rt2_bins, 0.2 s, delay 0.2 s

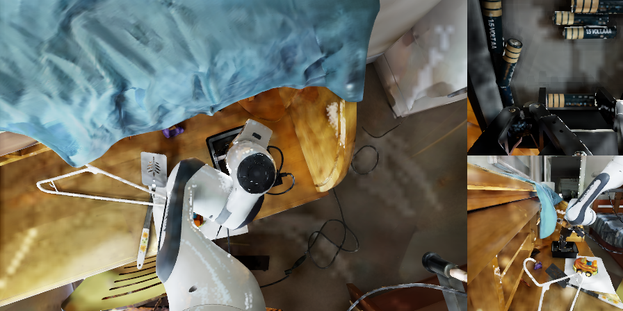R 650 -131 30, 28 9 -96, -32 95 0, 49. Camera 544 -123 773, 10 0 -99, 0 -100 0

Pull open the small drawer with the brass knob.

0 125 127 125 128 128 128 227
